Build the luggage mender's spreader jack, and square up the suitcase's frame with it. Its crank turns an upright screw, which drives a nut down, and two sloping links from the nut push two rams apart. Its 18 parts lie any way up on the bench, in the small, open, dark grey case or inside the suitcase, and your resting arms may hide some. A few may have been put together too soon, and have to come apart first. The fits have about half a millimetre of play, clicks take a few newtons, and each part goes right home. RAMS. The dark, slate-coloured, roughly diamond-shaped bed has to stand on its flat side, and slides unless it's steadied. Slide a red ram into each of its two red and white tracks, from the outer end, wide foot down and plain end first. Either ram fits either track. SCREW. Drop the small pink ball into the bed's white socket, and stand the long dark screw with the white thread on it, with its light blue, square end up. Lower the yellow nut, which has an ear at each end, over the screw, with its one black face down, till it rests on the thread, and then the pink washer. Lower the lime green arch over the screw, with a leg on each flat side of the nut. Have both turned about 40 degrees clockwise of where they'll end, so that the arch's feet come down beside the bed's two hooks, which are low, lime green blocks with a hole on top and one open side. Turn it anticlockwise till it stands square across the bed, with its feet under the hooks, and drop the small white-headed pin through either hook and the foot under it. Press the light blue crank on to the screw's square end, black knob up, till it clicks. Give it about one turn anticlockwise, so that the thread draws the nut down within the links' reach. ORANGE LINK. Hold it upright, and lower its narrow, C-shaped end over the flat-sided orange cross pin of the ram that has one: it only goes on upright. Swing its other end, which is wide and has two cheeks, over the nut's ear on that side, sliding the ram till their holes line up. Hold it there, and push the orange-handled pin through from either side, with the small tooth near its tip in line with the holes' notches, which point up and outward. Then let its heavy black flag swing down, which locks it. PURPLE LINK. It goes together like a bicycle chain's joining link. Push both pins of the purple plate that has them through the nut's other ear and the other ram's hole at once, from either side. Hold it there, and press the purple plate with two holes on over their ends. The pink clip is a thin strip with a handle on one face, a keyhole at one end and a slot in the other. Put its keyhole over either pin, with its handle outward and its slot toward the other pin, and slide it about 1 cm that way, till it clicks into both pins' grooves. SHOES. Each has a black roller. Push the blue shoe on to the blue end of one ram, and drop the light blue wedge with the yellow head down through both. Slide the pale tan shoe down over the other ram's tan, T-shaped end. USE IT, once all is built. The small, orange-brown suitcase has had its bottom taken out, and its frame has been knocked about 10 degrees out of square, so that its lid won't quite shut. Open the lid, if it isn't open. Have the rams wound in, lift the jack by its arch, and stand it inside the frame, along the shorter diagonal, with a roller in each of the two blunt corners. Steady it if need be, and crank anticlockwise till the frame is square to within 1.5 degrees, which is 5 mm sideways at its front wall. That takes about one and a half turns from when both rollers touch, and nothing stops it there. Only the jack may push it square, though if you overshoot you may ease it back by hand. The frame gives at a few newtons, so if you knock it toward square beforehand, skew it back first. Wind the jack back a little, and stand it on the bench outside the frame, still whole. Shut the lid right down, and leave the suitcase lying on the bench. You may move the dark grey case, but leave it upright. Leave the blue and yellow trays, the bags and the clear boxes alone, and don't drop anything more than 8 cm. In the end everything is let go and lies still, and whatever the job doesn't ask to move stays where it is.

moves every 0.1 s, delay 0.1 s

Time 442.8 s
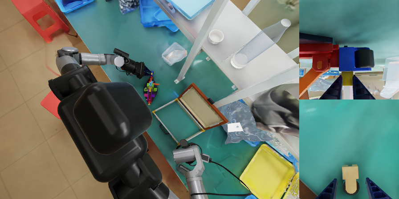C576 R569744218539591489472501404041e545644169 L504744359577564494508500600016e394668345

R500511500 L498502499
R500510500 L499502499
R499507500500499500500 L499502500
R500506500 L499501500
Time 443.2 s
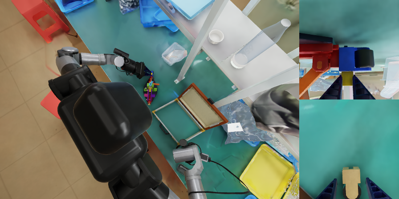C576 R570748218540591490473501404041e545646170 L504745359577564494508500600016e394668345

R499507500 L499501499
R500507500 L499501499
R500506500 L499501499
R500506500 L499501499
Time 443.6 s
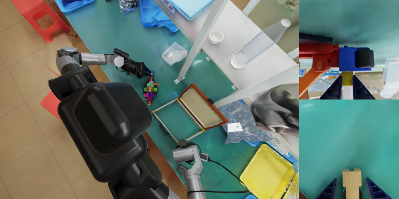C576 R570750218540591490473501404041e545648170 L504745359577564494508500600016e394668345

R499505500 L499501500
R499505500500499500500 L499501499
R500505500 L499502499
R499505500 L499501500
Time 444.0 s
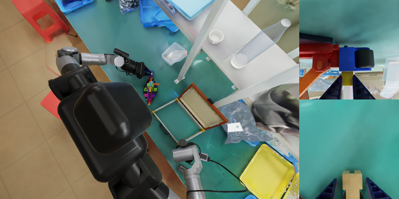C576 R571752218540591490474501404041e545649170 L504745359577564494508500600016e394668345

R499505500 L499501500
R499505500
R500505500
R500504500
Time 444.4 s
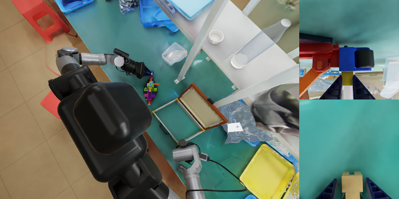C576 R571753217540591490473501404041e544650171 L504745359577564494508500600016e394668345

R500504500
R500505500
R499504500
R498502500499500501460
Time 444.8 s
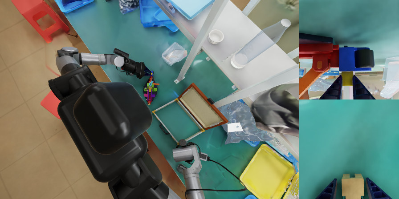C576 R571755217540591490473501404041e544651171 L504745359577564494508500600016e394668345

R499501500500499501460
R500500500500499500473
R500500499500500500475
R499501500500500500475
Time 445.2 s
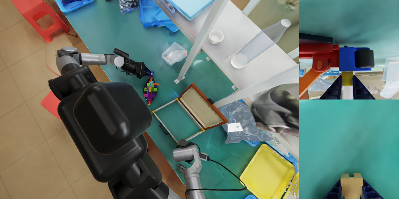C576 R571755217539591490474501403026e544651171 L504745359577564494508500600016e394668345

R499501500500500500475
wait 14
L500500500
hold
hold
